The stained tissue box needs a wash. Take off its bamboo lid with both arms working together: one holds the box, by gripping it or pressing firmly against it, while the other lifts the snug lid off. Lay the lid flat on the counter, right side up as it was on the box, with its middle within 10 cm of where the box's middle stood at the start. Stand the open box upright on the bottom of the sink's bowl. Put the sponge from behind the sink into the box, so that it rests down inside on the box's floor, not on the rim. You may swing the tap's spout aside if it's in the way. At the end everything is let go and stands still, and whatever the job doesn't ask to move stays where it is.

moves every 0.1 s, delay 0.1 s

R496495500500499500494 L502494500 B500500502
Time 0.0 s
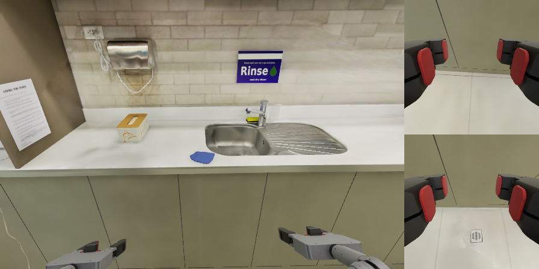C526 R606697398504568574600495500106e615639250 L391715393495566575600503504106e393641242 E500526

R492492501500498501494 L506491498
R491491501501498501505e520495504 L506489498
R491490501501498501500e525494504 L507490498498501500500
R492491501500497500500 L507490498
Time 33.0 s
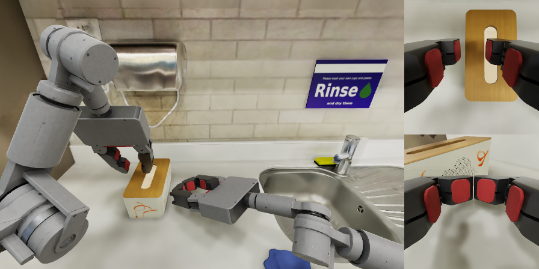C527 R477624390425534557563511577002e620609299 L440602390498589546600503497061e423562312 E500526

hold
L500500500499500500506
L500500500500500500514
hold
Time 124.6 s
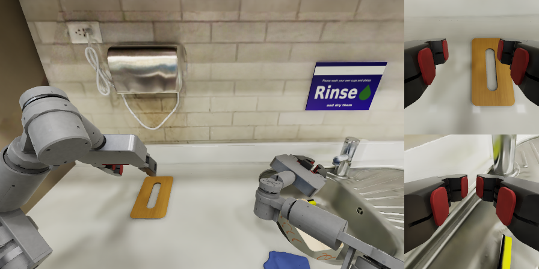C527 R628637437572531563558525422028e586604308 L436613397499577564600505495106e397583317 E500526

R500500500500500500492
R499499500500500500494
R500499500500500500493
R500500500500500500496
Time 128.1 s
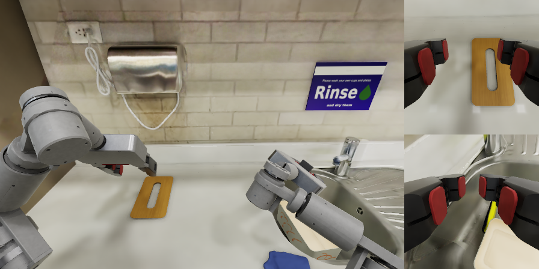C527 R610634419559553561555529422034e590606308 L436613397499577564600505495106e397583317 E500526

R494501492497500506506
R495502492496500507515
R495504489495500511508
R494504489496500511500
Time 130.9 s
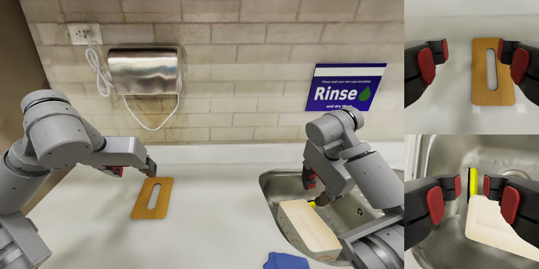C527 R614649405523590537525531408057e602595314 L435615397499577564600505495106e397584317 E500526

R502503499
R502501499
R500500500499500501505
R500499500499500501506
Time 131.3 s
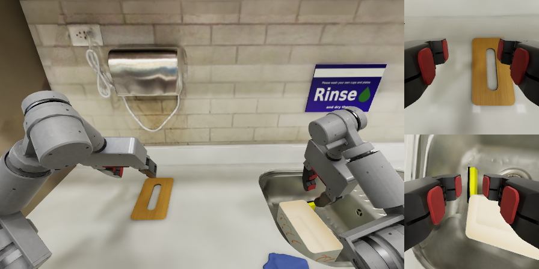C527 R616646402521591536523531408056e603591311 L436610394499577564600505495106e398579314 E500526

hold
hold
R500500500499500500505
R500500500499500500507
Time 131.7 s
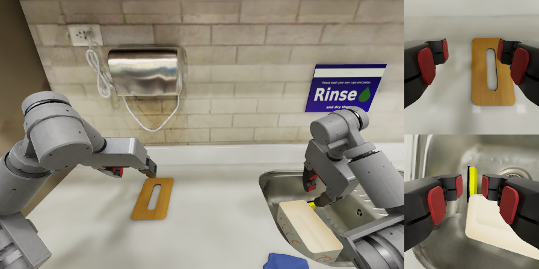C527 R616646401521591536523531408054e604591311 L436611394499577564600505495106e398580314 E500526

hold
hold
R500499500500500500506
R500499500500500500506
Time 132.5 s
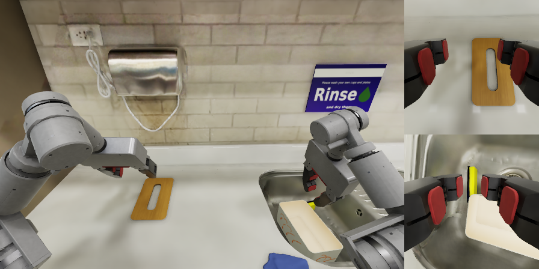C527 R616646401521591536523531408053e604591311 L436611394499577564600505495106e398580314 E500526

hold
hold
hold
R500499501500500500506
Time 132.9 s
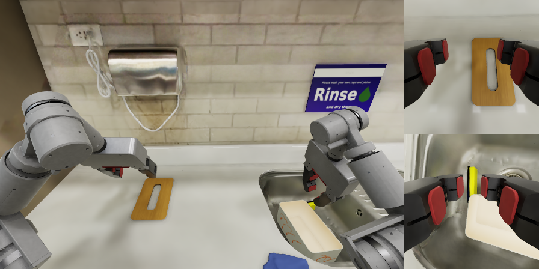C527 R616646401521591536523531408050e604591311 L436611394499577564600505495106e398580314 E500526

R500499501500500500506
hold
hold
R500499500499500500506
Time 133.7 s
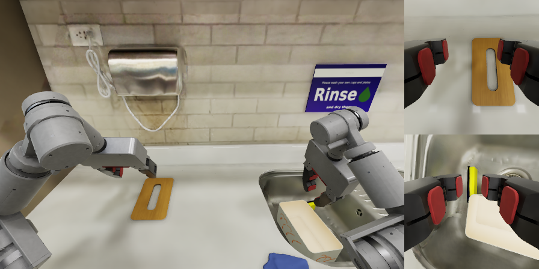C527 R616646401521591536524531408048e604591311 L436611394499577564600505495106e398580314 E500526

R500499500500500500508
hold
hold
hold
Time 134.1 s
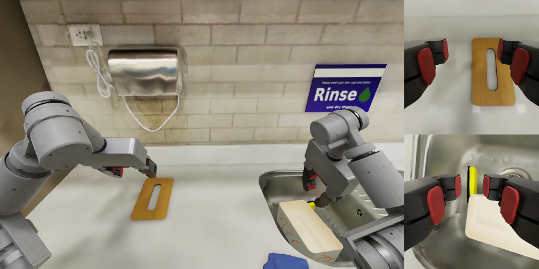C527 R616646402521591536524531408052e604591311 L436611394499577564600505495106e398580314 E500526

R500500500499500500505
R500500500499500500507
hold
hold
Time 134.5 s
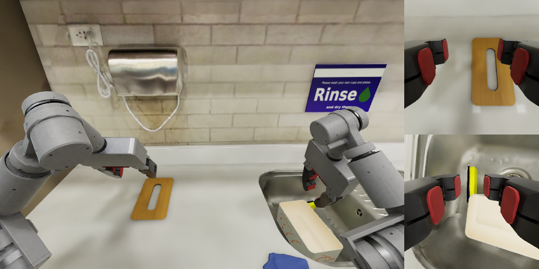C527 R616646402521591536524531408053e604591311 L436611394499577564600505495106e398580314 E500526

R500499500500500500505
R500499500500500500507
hold
hold
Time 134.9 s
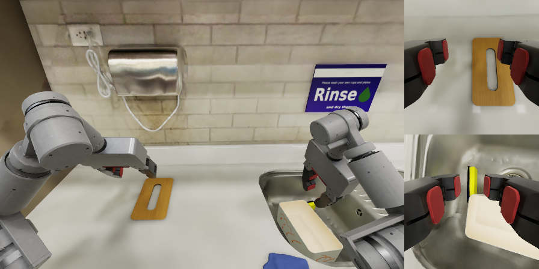C527 R616646402521591536524531408057e604591311 L436611394499577564600505495106e398580314 E500526

hold
R500499500500500500507
R500500500500500500507
hold
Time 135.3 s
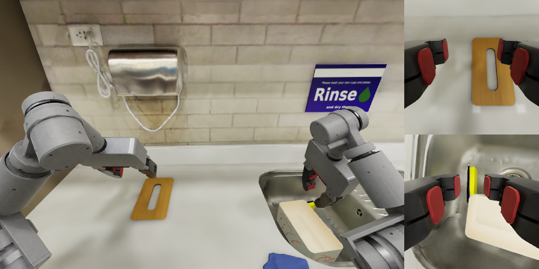C527 R616646402521591536524531408058e604591311 L436611394499577564600505495106e398580314 E500526

hold
hold
R500499500499500500508
hold
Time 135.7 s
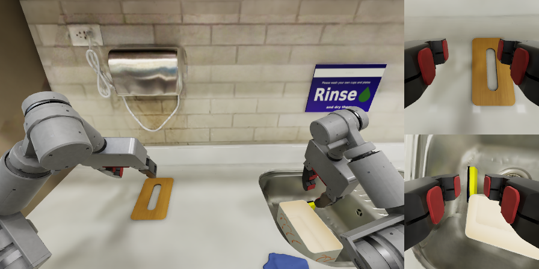C527 R616646402521591536524531408059e604591311 L436611394499577564600505495106e398580314 E500526

hold
hold
R500500500500501500509
hold
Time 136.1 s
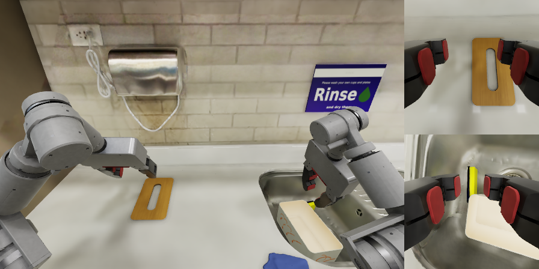C527 R616646402521591536523531408059e604591311 L436611394499577564600505495106e398580314 E500526

hold
hold
R500499500500500500507
R500500500499500500505
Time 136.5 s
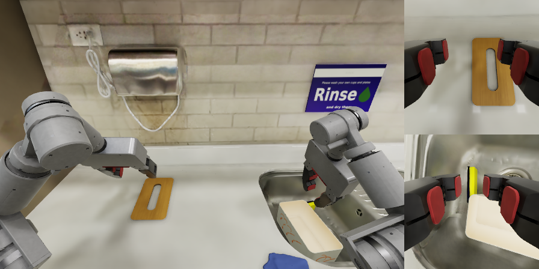C527 R616646402521591536523531408057e604591311 L436611394499577564600505495106e398580314 E500526

hold
hold
hold
R500499500500500500507
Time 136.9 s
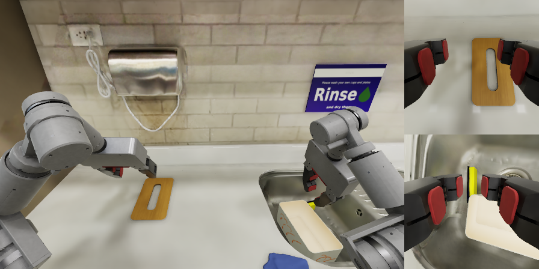C527 R616646401521591536523531408053e604591311 L436611394499577564600505495106e398580314 E500526

hold
hold
hold
R500499500500500500506
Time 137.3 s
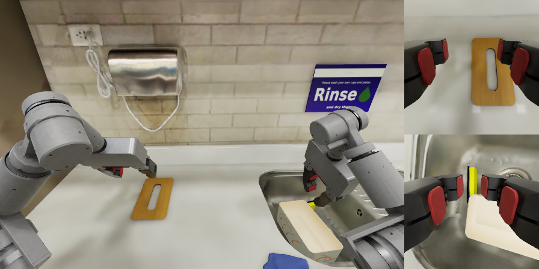C527 R616646401521591536523531408050e604591311 L436611394499577564600505495106e398580314 E500526

R500499500500500500506
hold
hold
R500500500499500500506
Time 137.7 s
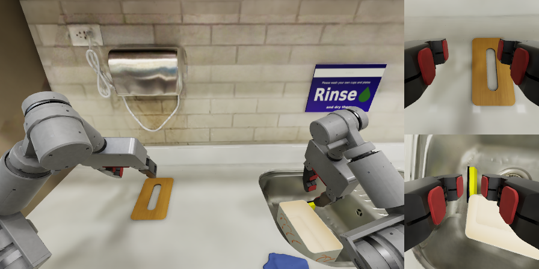C527 R616646401521591536523531408050e604591311 L436611394499577564600505495106e398580314 E500526

R500500500500500500506
hold
hold
R500499501500500500506
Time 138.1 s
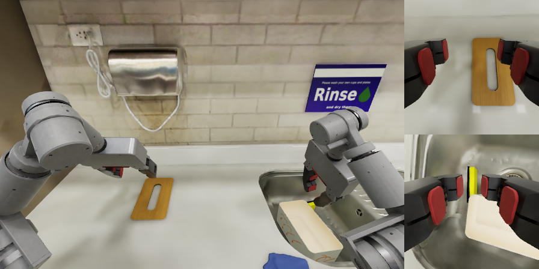C527 R616646401521591536523531408049e604591311 L436611394499577564600505495106e398580314 E500526

R500499500499500500507
hold
hold
R500500501500500500505
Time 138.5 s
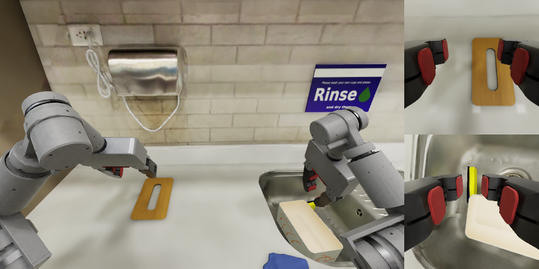C527 R616646401521591536523531408049e604591311 L436611394499577564600505495106e398580314 E500526

R500499501500500500507
hold
hold
R500500500500500500505
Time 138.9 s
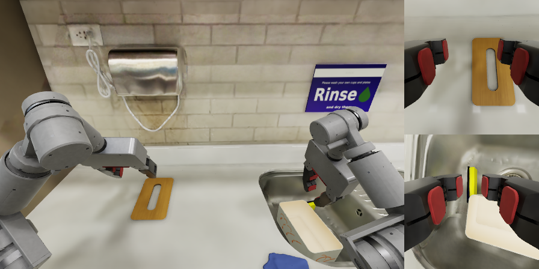C527 R616646401521591536523531408049e604591311 L436611394499577564600505495106e398580314 E500526

R500500500500500500506
R501505502
R503510504
R503512505
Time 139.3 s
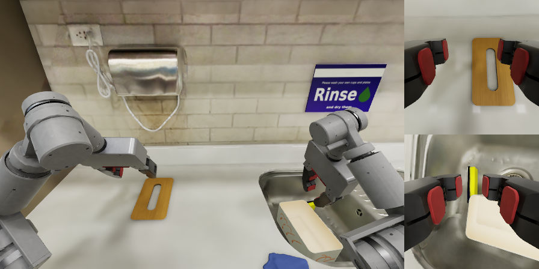C527 R616647402521591536523531408049e604591311 L436611394499577564600505495106e398580314 E500526

R504512505500500500508
R503511504
R503511504
R503512504
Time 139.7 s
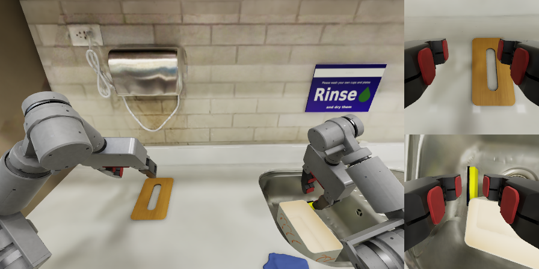C527 R617652404521591536523531408050e605593310 L436611394499577564600505495106e398580314 E500526

R503512504500501500505
R503512504
R503511504
R503511504
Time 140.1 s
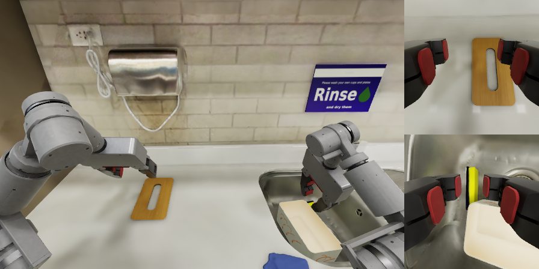C527 R618657406521591536523531408052e605595309 L436611394499577564600505495106e398580314 E500526

R503511504
R503510504500500500506
R502509504
R502508504
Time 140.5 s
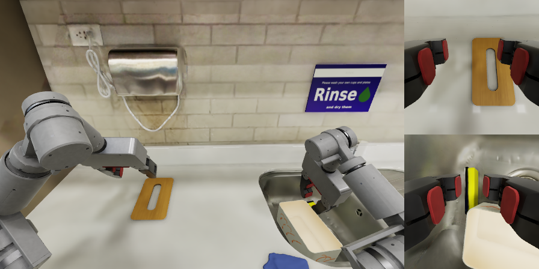C527 R619662408521591536523531408053e606596308 L436611394499577564600505495106e398580314 E500526

R502507503
R502505502499500499506
R501505501
R501505502
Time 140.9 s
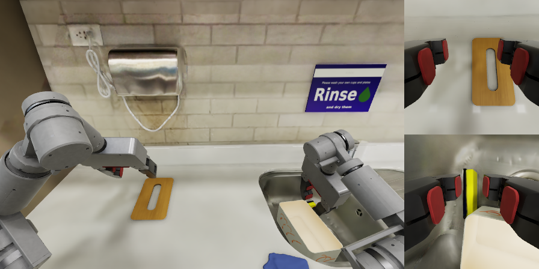C527 R621666408522591535522530407053e606596308 L436611394499577564600505495106e398580314 E500526

R501505503
R501504502
R501504501
R500504501500500500495
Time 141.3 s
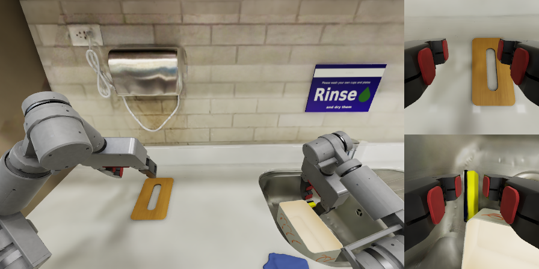C527 R622667410522591535523530407053e606596308 L436611394499577564600505495106e398580314 E500526

R500503502
R501503502500500501508
R501503501501500501505
R500503501
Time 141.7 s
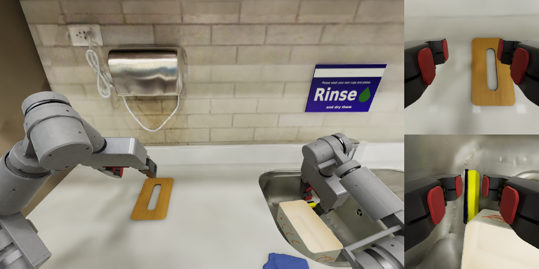C527 R622669410522591535523530408051e606596308 L436611394499577564600505495106e398580314 E500526

R500503501
R501503501
R501503501500500500507
R501503502
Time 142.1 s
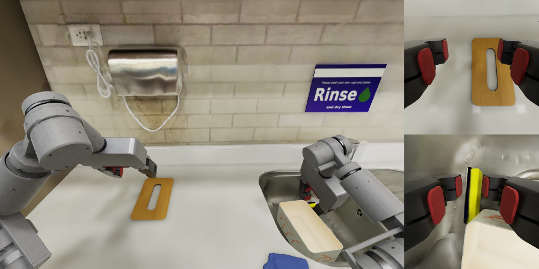C527 R621670411521591536523531408051e606597308 L436611394499577564600505495106e398580314 E500526

R501503502
R501503501
R500502501500500500509
R500501501500500500505
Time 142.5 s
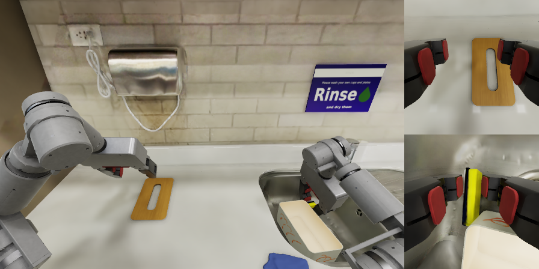C527 R622671411521591536523531408050e606597307 L436611394499577564600505495106e398580314 E500526

hold
hold
R500499500500500500505
R500499500500500500506
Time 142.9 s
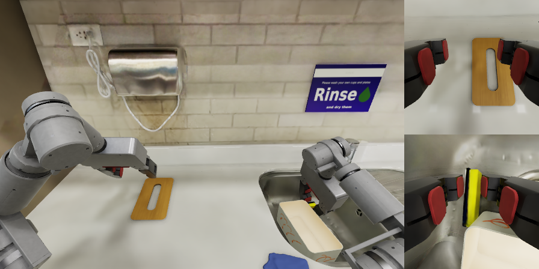C527 R622672411521591536523531408048e606597307 L436611394499577564600505495106e398580314 E500526

hold
hold
hold
R500500500500500500507
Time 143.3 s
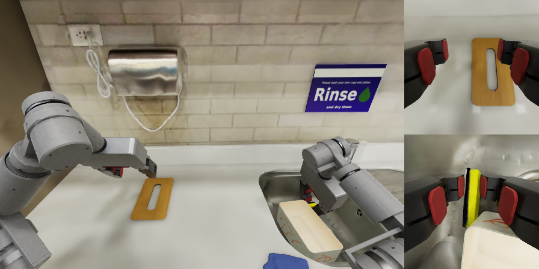C527 R622672411521591536523531408046e606597307 L436611394499577564600505495106e398580314 E500526

hold
hold
hold
R500499500500500500507
